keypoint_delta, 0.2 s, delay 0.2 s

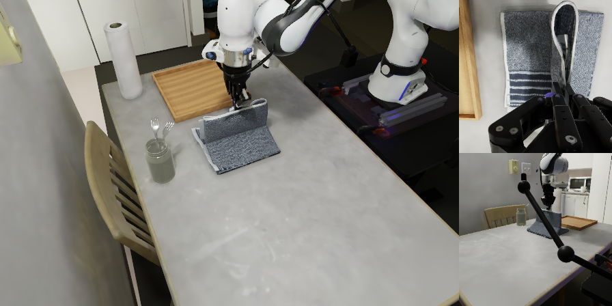R 24 640 751, 3 100 2, 44 0 -90, 9. Camera 803, 0 75 66, 100 0 0

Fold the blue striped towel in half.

R483546530497501487490500504
